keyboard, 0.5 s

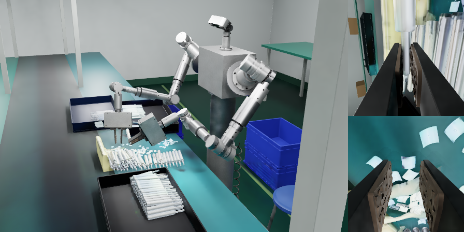R -307 820 1841, -1 97 -23, 100 1 2, 22. L -212 742 1663, -87 46 -17, 43 88 19, 6. Camera 856, 0 34 94, 100 0 0

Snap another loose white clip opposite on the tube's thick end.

R> d2 f8 s2 x1 L> a7 f6 s5 k7 e7 j16 x3
